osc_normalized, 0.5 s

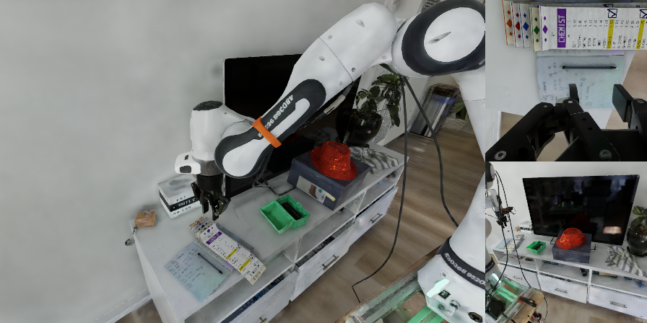R 462 -455 208, 0 1 -100, -41 91 0, 41. Camera 644 51 731, -42 -74 -53, -89 46 5

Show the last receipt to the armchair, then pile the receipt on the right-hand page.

done
